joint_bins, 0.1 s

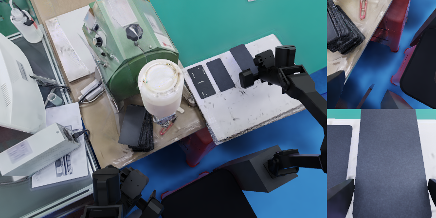R joints -17 84 54 -21 -9 -11, 375 -396 120, 65 -3 -76, -5 -100 0, 68. L joints -24 61 74 -78 19 34, 171 171 243, 23 -46 -86, -89 -46 1, 86. Camera 142 110 955, 27 -13 -95, -44 -90 0

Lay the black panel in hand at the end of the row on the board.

128 129 129 128 128 129 182 128 128 128 128 128 128 254
